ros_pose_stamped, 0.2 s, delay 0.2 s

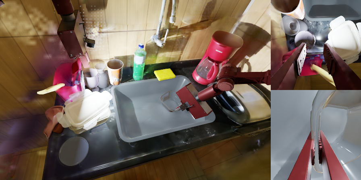R 585 -343 -69, 29 17 -94, 82 46 34, 4. L 659 114 206, 0 -11 -99, -100 -8 1, 30. Base. Head -8 48. Camera 221 -4 529, 65 -13 -75, -13 -99 7
right_pose: {position: {x: 0.5847, y: -0.3435, z: -0.0689}, orientation: {x: 0.498, y: 0.850, z: 0.150, w: 0.086}}
right_gripper: {position: 0.0040}
left_pose: {position: {x: 0.6595, y: 0.1138, z: 0.2065}, orientation: {x: 0.734, y: -0.677, z: 0.037, w: 0.040}}
left_gripper: {position: 0.0297}
base: {forward: 0.0000, left: 0.0000, turn_left: 0.000}
head: {pan: -0.147, tilt: 0.846}

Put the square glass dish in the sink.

right_pose: {position: {x: 0.5819, y: -0.3464, z: -0.0673}, orientation: {x: 0.500, y: 0.850, z: 0.145, w: 0.085}}
right_gripper: {position: 0.0254}
left_pose: {position: {x: 0.6575, y: 0.1184, z: 0.1869}, orientation: {x: 0.733, y: -0.678, z: 0.039, w: 0.036}}
left_gripper: {position: 0.0279}
